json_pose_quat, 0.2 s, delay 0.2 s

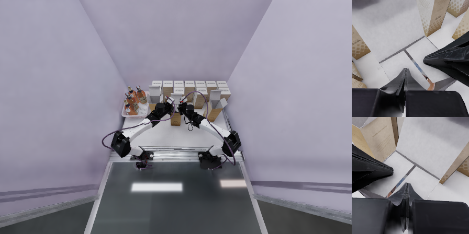R 357 -19 265, 81 54 -23, 55 -83 0, 0. L 363 27 265, 77 -60 -22, -61 -79 -1, 0. Camera -165 11 956, 53 -1 -85, 0 -100 1
{"right": {"position": [0.357, -0.019, 0.265], "rotation": [0.178, -0.752, -0.227, -0.592], "gripper": 0.000}, "left": {"position": [0.363, 0.027, 0.265], "rotation": [0.197, 0.738, -0.257, 0.592], "gripper": 0.000}}

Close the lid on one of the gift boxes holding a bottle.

{"right": {"position": [0.360, -0.068, 0.282], "rotation": [0.179, -0.761, -0.242, -0.575]}, "left": {"position": [0.360, 0.072, 0.283], "rotation": [0.190, 0.760, -0.256, 0.567]}}
